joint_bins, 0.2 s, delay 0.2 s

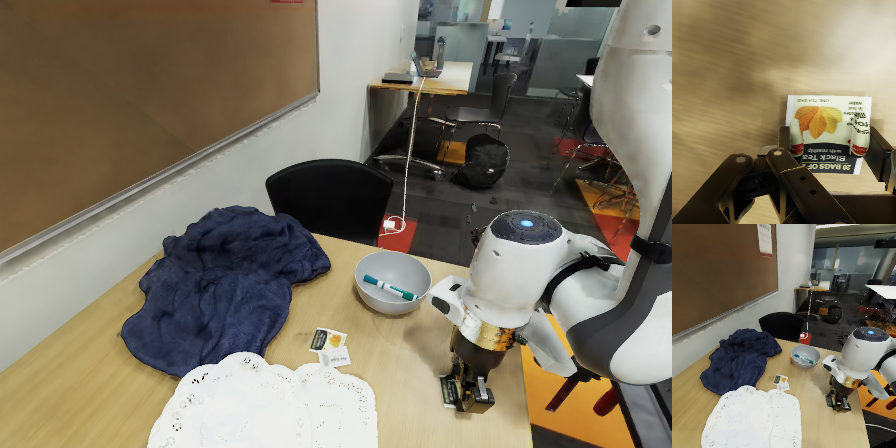R joints -5 39 -2 -145 -22 184 1, 404 -16 14, 0 0 -100, -23 97 0, 54. Camera 513 346 566, 26 -79 -56, -95 -32 1

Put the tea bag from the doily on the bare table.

128 128 128 128 128 128 128 159
